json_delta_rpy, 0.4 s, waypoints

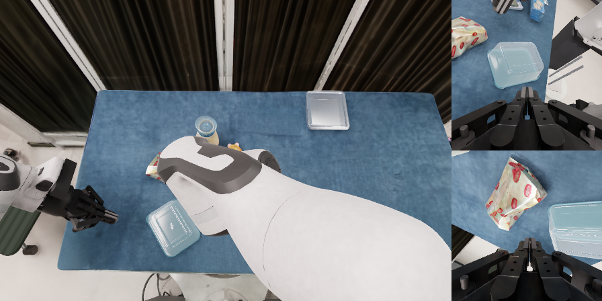R 392 112 132, 11 61 -78, -91 -25 -33, 2. L 305 279 145, -20 -70 -69, -87 -20 45, 1. Camera 189 -20 864, 39 2 -92, 3 -100 -1

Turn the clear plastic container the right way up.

{"right": {"position": {"x": -5.4, "y": -26.1, "z": -34.6}, "rotation": {"roll": 1.6, "pitch": -5.1, "yaw": 9.7}, "grip": 0.00}, "left": {"position": {"x": -19.9, "y": -38.0, "z": -46.0}, "rotation": {"roll": -4.1, "pitch": 14.7, "yaw": 10.1}, "grip": 0.00}}
